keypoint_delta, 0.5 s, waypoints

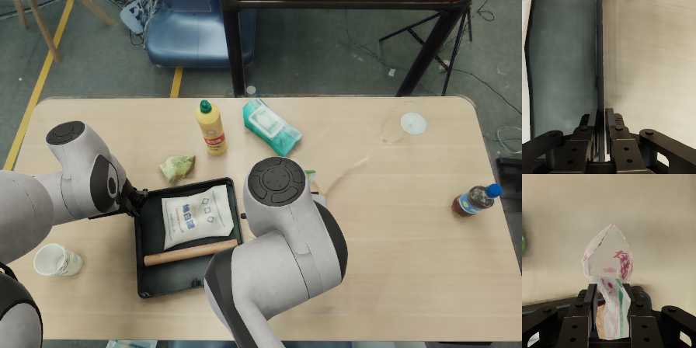R 13 698 144, 0 100 0, 0 0 -100, 20. L -353 851 246, 4 98 -17, -98 0 -19, 6. Camera 893, -2 93 38, 100 2 0

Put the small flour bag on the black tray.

R374509464497500479504500519 L500500500505500501494500499
